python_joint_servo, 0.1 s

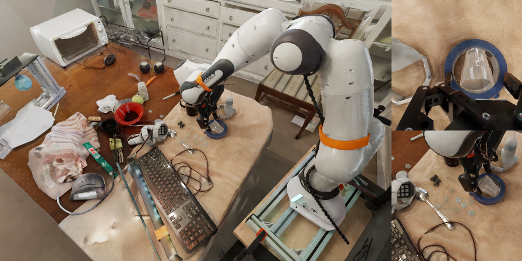R joints 0 33 9 -110 -13 113 -5, 485 47 45, -45 -20 -87, -39 92 -1, 80. Camera 37 560 888, 45 -40 -80, -66 -75 0
arm.servo_j([0.000, 0.574, 0.161, -1.917, -0.235, 1.972, -0.088])
arm.gripper.move(0.080)

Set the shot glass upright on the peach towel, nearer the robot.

arm.servo_j([-0.006, 0.578, 0.160, -1.909, -0.220, 1.976, -0.080])
arm.gripper.move(0.040)
